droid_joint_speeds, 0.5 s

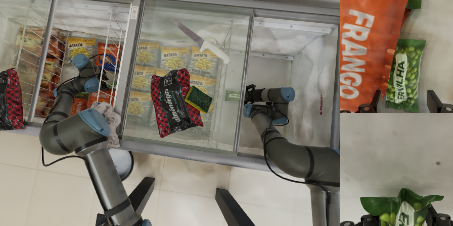R joints -87 -190 -48 -28 124 93, 743 -256 34, 2 54 -84, -100 -1 -3, 56. L joints -57 -180 -45 -55 89 -74, 704 603 89, -13 -8 -99, 95 29 -15, 61. Camera 462 83 1343, 9 7 -99, 14 -99 -6

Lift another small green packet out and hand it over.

[0.00, -0.01, 0.01, 0.00, 0.00, 0.00, 0.82, 0.00, -0.02, 0.01, 0.01, 0.00, 0.00, 0.30]
